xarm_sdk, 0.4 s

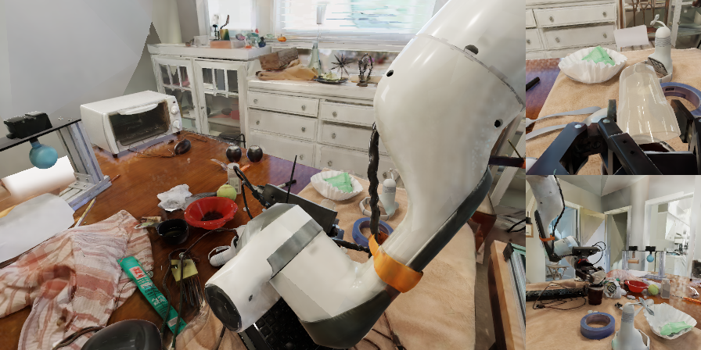R 499 60 127, -4 -97 -24, -100 6 -6, 50. Camera 362 531 528, 46 -72 -51, -85 -53 -1
arm.set_servo_cartesian([499.0, 59.7, 126.9, -166.8, -75.6, -106.2])
arm.set_gripper_position(507)

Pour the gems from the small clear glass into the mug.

arm.set_servo_cartesian([503.1, 62.7, 122.7, -164.9, -79.2, -109.4])
arm.set_gripper_position(108)
